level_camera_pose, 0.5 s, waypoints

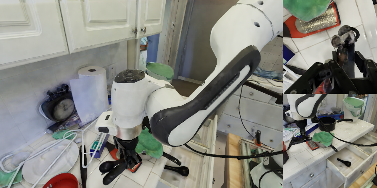R -28 469 300, -3 100 3, 62 4 -78, 38. Camera 598, 3 52 86, 100 -6 0
R493617325497600503562504422038

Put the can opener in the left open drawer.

R502618330498600503553503415000
